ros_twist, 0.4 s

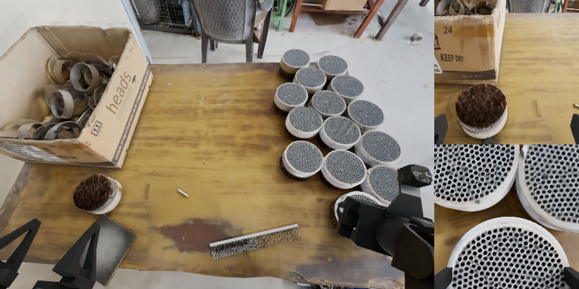R 506 -282 45, 43 -11 -89, -25 -97 0, 76. L 444 232 140, 93 1 -37, 1 -100 0, 100. Camera 444 -28 443, 46 8 -89, 6 -100 -6

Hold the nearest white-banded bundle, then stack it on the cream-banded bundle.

right_twist: {linear: {x: -0.011, y: 0.053, z: 0.107}, angular: {x: 0.17, y: -0.20, z: 0.16}}
right_gripper: {position: 0.060}
left_twist: {linear: {x: -0.006, y: -0.117, z: -0.003}, angular: {x: -0.90, y: 0.41, z: -0.16}}
left_gripper: {position: 0.099}
